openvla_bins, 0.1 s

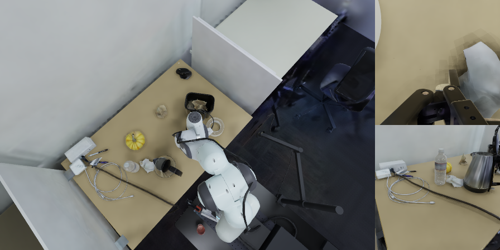R 38 61 1321, 1 31 95, -78 60 -19, 39. Camera 1300, -1 -30 -95

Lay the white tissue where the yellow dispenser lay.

128 127 129 128 128 128 2
